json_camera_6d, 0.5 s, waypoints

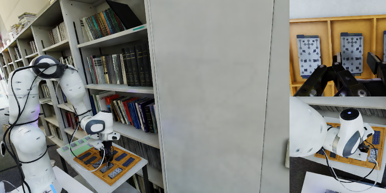R -250 433 996, -2 100 10, -74 -8 67, 50. Camera 643, -12 -96 -25
{"arm": {"position": [-0.250, 0.433, 0.996], "rotation": [-0.670, 0.059, -0.740, -0.742, -0.080, 0.665], "gripper": 0.050}}

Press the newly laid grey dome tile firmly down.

{"arm": {"position": [-0.251, 0.431, 0.994], "rotation": [-0.664, 0.053, -0.746, -0.747, -0.072, 0.660], "gripper": 0.023}}
